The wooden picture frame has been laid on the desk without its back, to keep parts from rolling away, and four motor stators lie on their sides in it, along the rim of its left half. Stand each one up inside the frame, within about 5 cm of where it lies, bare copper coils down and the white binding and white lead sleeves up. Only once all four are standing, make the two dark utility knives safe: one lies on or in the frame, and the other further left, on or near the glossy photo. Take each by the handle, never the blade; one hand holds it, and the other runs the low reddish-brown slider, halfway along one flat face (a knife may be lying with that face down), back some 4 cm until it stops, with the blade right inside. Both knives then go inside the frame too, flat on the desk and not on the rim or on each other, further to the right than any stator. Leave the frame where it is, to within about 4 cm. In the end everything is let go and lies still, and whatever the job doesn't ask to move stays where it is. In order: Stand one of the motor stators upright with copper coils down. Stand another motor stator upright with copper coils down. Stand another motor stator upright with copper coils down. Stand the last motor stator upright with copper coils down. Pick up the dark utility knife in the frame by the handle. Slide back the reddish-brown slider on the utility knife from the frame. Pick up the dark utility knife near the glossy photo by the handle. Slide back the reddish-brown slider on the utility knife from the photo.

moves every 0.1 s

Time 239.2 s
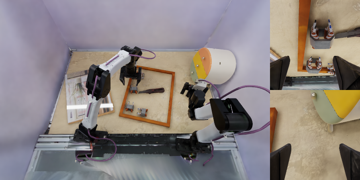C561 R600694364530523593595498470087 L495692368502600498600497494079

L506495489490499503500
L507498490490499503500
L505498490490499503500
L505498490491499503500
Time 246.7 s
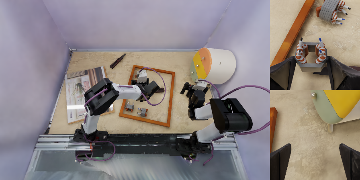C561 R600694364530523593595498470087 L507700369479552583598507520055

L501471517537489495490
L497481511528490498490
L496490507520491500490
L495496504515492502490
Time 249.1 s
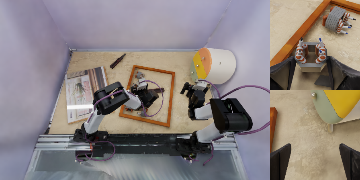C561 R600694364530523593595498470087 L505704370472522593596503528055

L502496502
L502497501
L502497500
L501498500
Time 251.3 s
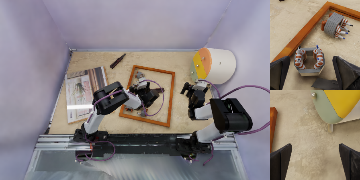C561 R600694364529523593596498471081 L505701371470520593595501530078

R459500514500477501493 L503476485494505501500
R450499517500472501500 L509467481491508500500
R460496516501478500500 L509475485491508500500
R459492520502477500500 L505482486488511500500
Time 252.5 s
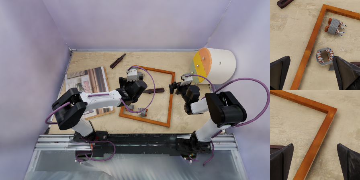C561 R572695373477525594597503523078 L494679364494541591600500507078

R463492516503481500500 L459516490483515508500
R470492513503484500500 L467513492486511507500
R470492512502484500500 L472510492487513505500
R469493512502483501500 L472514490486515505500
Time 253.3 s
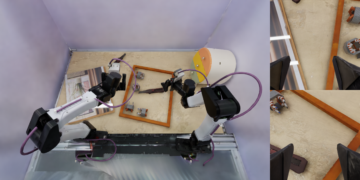C561 R557695378451524584587504549078 L471675363505555584600503492078

R463493512502480501500 L467515489485517502500
R460493513502478501500 L462510490487516500500
R459494511502477501500 L468507489487519499500
R461495510502478501500 L473509489488520498500
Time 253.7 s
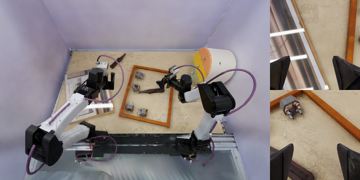C561 R548694382439522576578505562078 L457674362509560580599502488078

R461497509501478501500 L475506494490515499500
R461497508501478501500 L477499501495510498500
R463496508501478501500 L479492507498506498500
R458496509501476502500 L489491509500505498500
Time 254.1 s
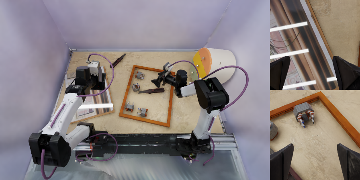C561 R538694386425521563565506575078 L444675361510566575599501485078

R454497509501473502500 L500494507500506498500
R452497510501472503500 L508499505499507498500
R455498507500473502500 L509502504499506498500
R463498503500476502500 L509501504499506498500
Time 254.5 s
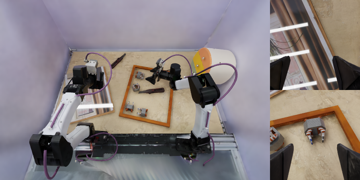C561 R526693391413518545547506588078 L442673361511565575599502485078

R471497503501482501500 L509501505499505498500
R478496504502487501500 L507500505499504498500
R482496505502490501500 L505499504500503498500
R485495506502492501500 L502498502
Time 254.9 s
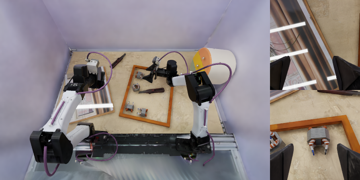C561 R519693393407516533534505594078 L444674362515566574598500480078

R487494506502494501500 L501498501
R488494505502494501500
R488494505502495501500 L499499501
R488495506503495501500 L499499501
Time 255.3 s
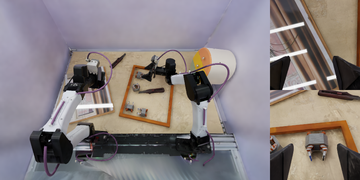C561 R517692395406515531532504595078 L444674362516566573598499479078

R489496505502495501500 L499499501
R491496503502496501500 L499499501
R493496501501496500500
R494496500501497500500
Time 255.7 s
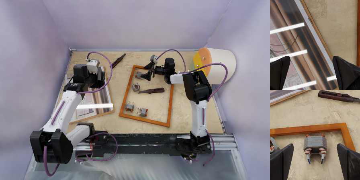C561 R516692396406514530531503595078 L444673363516565574598499479078

R495496500501497500500
R495495501501497501500
R495495501501497501500
R495496501501497501500
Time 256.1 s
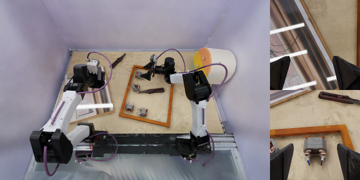C561 R515691397405514529529502596078 L444673363516565574598499479078

R497499499
R498501498
R500502499
hold
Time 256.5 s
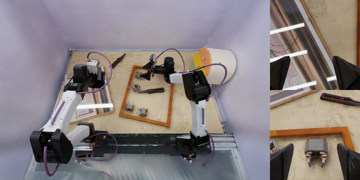C561 R514691396405513527528503596078 L444673363516565574598499479078

hold
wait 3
R496505504502502500500
R491512507503503501500
R489520507503503500500
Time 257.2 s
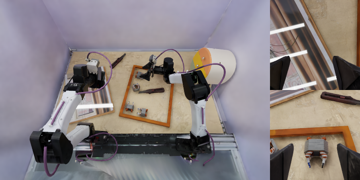C561 R513694396405514527527503596078 L444673363516565574598499479078

R489522506502502500500
R492518506
R494509507503503501500
R497502508504503501500
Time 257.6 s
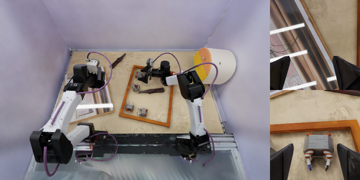C561 R510702396405515526527504596078 L444673363516565574598499479078

R496501507503503501500
R496501506503502501500
R496503506503502501500
R497505505502502501500
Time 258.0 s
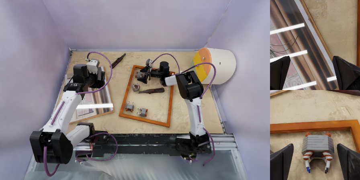C561 R509704397405515526527503596078 L444673363516565574598499479078

R497505505
R497502505502503501500
R498498505502503501500
R498496505502503501500
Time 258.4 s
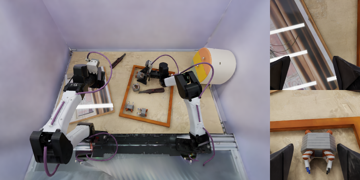C561 R509706396405515526527504596078 L444673363516565574598499479078

R499495505502502501500
R500495505502502501500
R500495505502502501500
R500496504
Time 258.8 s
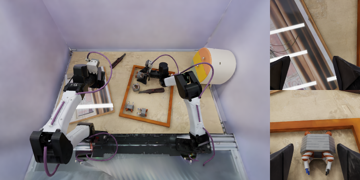C561 R509705397405514526527503596078 L444673363516565574598499479078

R500497504
R500498503
R500499502
hold
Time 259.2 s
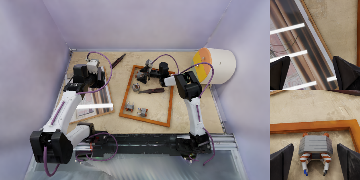C561 R509705398405514528529502596078 L444673363516565574598499479078

hold
hold
hold
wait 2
R500500500500500500460
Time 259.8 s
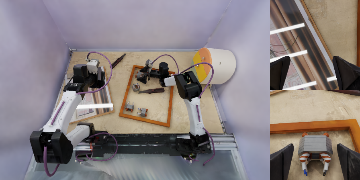C561 R509705398405513528529502596073 L444673363516565574598499479078

R500500500500500500460
R500500500500500500460
R500500499500500500460
R500500499500500500460
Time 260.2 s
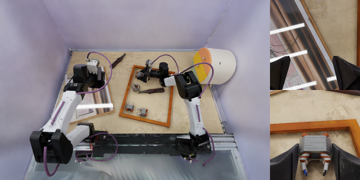C561 R509705398405513528529502596055 L444673363516565574598499479078

R500500500500500500460
R501491499500499498490
R501482498501499495490
R504481497503497488490
R506480495506495481490
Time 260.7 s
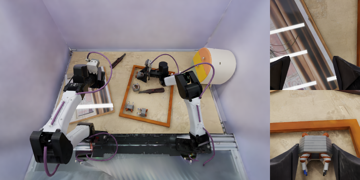C561 R509705398405516528528501596055 L444673363516565574598499479078

R507479494509493476490
R507478493512492474490
R508478492514490473490
R509478490515489473490
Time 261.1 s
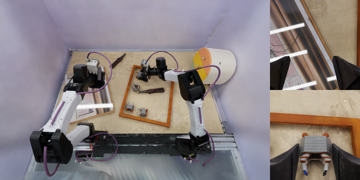C561 R509704396410538523520489597055 L444673363516565574598499479078

R511479490515488473490
R513480489515487473490
R514480489514486473490
R515480489513486473490
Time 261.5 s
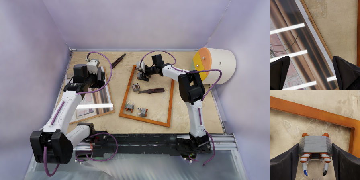C561 R511704395420558518504475597055 L444673363516565574598499479078

R516480488512486472490
R516480488512485473490
R514479489512484474490
R512479491512483475490
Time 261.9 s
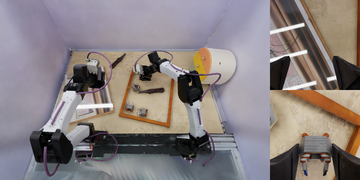C561 R514704392436576514484469594055 L444673363516565574598499479078

R512481492511483475490
R512485493510483475490
R512491493509484474490
R514496492507484473490
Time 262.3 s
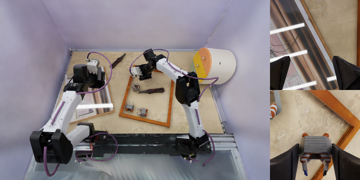C561 R515700392453587515463466586055 L444673363516565574598499479078

R514498492507484472490
R514495494507484472490
R513493496508484473490
R512492496508484473490
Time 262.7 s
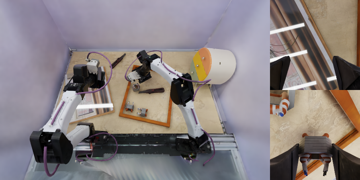C561 R516701390473595515444472578055 L444673363516565574598499479078

R513494495506482474490
R514497493504481474490
R509501495503483478490
R506503497502485482490
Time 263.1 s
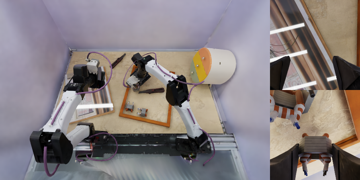C561 R516704389489598516428481566055 L444673363516565574598499479078

R505500499502489487490
R506499499501492491490
R509497498500495493490
R509496498500497495490
